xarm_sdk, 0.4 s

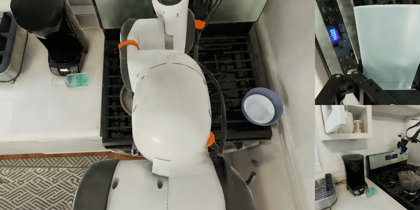R 629 -82 338, 47 -10 -87, -84 26 -48, 70. Camera 102 -12 971, 32 -1 -95, -3 -100 0
arm.set_servo_cartesian([629.1, -82.1, 337.5, -151.1, 2.3, -106.2])
arm.set_gripper_position(681)

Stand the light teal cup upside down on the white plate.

arm.set_servo_cartesian([612.7, -224.9, 352.6, -149.2, 26.8, -121.4])
arm.set_gripper_position(295)
